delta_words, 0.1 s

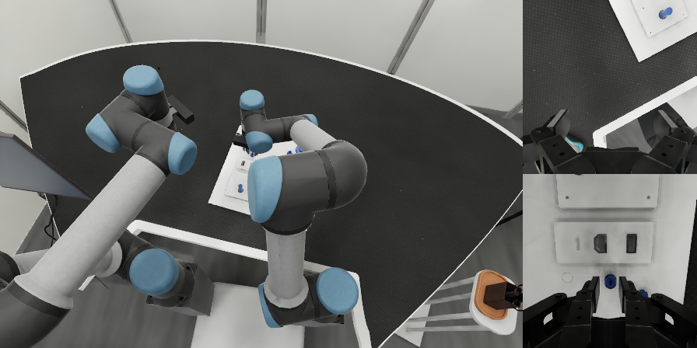R -13 1002 640, 0 100 -1, -96 0 28, 21. L -252 766 476, -2 100 -3, 71 0 -71, 85. Camera 1061, 2 88 47, 100 -2 0

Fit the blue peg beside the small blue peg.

R left 6 up 20 away 8 tipaway 1 L right 0
